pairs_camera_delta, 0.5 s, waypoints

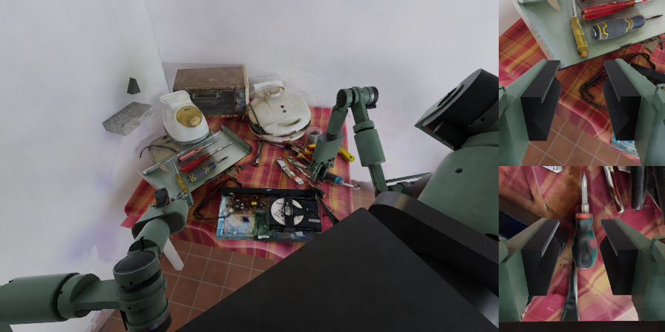R 268 37 929, -3 71 70, 89 -30 34, 28. L -203 91 644, -16 -14 98, 95 -29 11, 29. Base. Head -32 48. Camera 804, 0 -67 -75

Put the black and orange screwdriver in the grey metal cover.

R: position x=+2 y=+40 z=+43 rotation rx=+2.1 ry=+1.3 rz=+3.0 grip=-1 | L: position x=+0 y=+0 z=+0 rotation rx=+0.3 ry=+0.3 rz=+0.0 grip=+2 | base forward=+0 left=+0 turn_left=+0.0 | head pan=+0.2 tilt=+0.0
